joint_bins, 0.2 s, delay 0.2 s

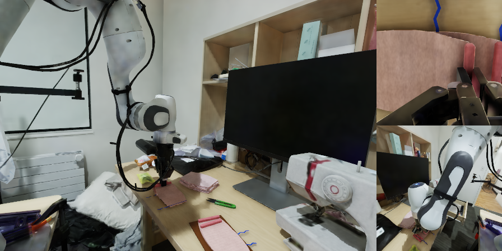R joints 10 27 7 -132 -9 158 24, 490 163 33, -2 -1 -100, -4 100 -1, 8. Camera 206 -477 374, 52 84 -15, 85 -52 3

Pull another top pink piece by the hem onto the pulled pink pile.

130 130 128 129 127 129 130 0
